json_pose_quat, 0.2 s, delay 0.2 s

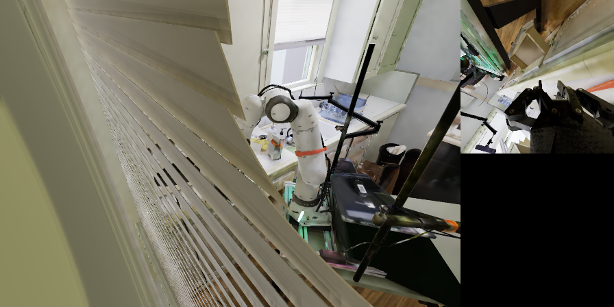R 405 -44 61, -33 -58 -74, 92 -2 -40, 44. Camera 178 866 938, 20 -81 -56, -97 -24 0
{"arm": {"position": [0.405, -0.044, 0.061], "rotation": [0.075, 0.622, 0.696, -0.352], "gripper": 0.044}}

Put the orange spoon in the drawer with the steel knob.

{"arm": {"position": [0.509, -0.052, 0.060], "rotation": [0.185, 0.748, 0.558, -0.307], "gripper": 0.045}}
